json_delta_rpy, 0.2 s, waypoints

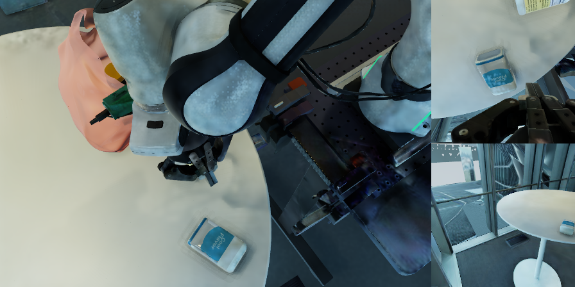R 435 -34 152, -5 38 -92, -100 -5 4, 2. Camera 541 146 806, -21 -32 -93, -83 55 0

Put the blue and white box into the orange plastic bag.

{"arm": {"position": {"x": 35.1, "y": 11.5, "z": -16.1}, "rotation": {"roll": 1.0, "pitch": -0.4, "yaw": 6.9}, "grip": 0.50}}
